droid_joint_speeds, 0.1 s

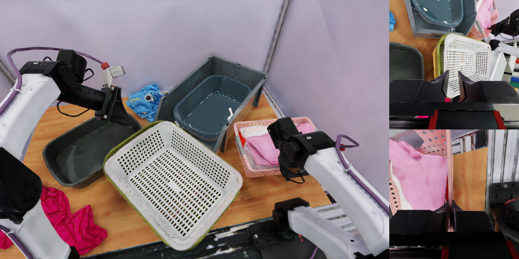R joints 1 46 38 -69 36 99, 145 -374 114, 18 -58 -79, -95 11 -30, 5. L joints -13 106 108 -71 49 20, 338 102 249, 4 -79 -61, -69 -47 56, 25. Camera -121 -3 717, 63 -14 -76, -21 -98 0

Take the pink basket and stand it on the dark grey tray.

[-0.25, 0.05, 0.55, -0.31, -0.07, -0.32, 1.00, -0.01, 0.00, 0.01, 0.03, -0.01, 0.00, 0.71]
